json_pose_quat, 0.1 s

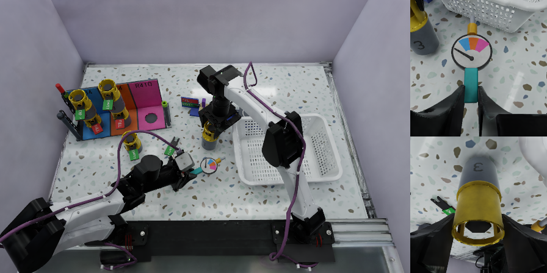R 341 -9 112, 0 2 -100, -76 -64 -1, 56. L 183 56 96, 43 -83 -36, -89 -46 1, 18. Camera -165 19 967, 49 -1 -87, -1 -100 0
{"right": {"position": [0.341, -0.009, 0.112], "rotation": [0.009, -0.907, 0.422, 0.005], "gripper": 0.056}, "left": {"position": [0.183, 0.056, 0.096], "rotation": [0.296, 0.706, -0.425, 0.483], "gripper": 0.018}}

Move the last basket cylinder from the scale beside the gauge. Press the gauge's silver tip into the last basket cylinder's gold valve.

{"right": {"position": [0.338, -0.006, 0.106], "rotation": [0.001, -0.911, 0.413, 0.007], "gripper": 0.042}, "left": {"position": [0.194, 0.041, 0.088], "rotation": [0.297, 0.698, -0.415, 0.502], "gripper": 0.000}}
